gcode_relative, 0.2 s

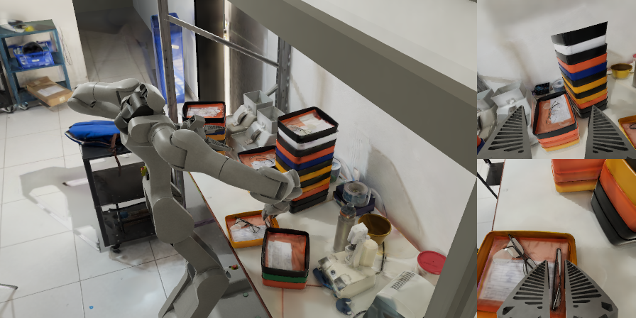R 442 -49 74, -2 49 -87, 99 -7 -7, 29. L 357 248 332, 92 -2 -38, -14 -95 -27, 118. Camera -240 -1385 1410, 31 77 -56, 93 -37 0

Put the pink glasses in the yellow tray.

T1 G91 G1 X-0.1 Y-0.3 Z0.0 A0.0 B0.0 C0.0 S30.2
